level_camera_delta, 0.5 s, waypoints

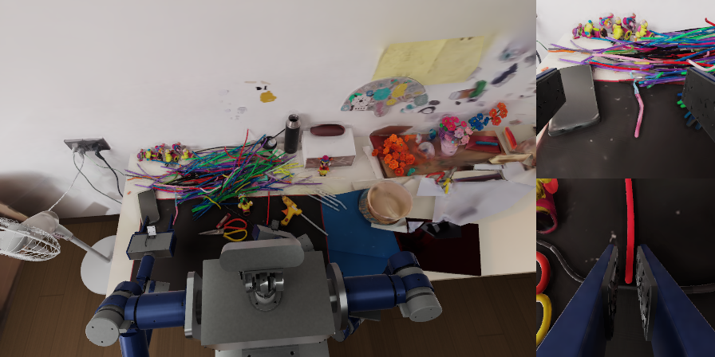R -30 1264 502, -23 77 60, 93 36 -11, 11. L -446 1159 497, -7 36 93, 100 0 7, 86. Camera 1285, -2 86 50, 100 2 0

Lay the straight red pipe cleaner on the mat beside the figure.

R501483500500500500507 L500500500500500500500
